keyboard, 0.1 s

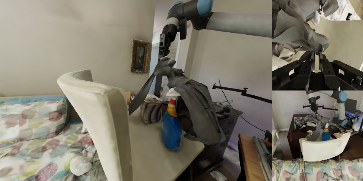R 125 -60 460, -28 88 -38, -51 -47 -72, 8. Camera 404, 1 26 96, 100 -5 0

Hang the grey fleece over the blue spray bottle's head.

> x8
